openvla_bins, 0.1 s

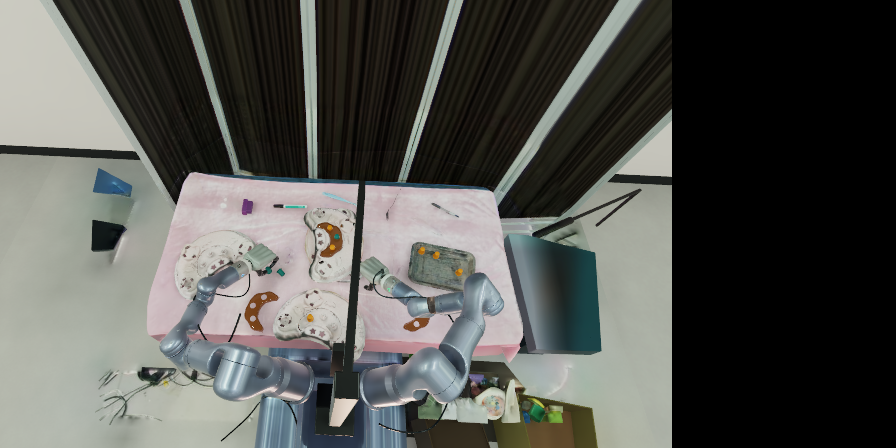R 97 216 1396, -42 65 64, -61 -72 33, 29, tips -20 94 119, -36 122 139, -40 79 98, -50 82 79, -68 78 74. L -256 173 1435, 11 59 80, 63 -66 40, 16, tips -11 95 111, 6 114 138, 15 78 86, 28 81 72, 46 79 68. Camera 1382, 3 -51 -86

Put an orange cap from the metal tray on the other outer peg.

137 123 131 127 133 139 85 128 128 128 128 128 128 128 128 128 128 128 128 128 128 128 135 131 123 128 130 134 23 128 128 128 128 128 128 128 128 128 128 128 128 128 128 128
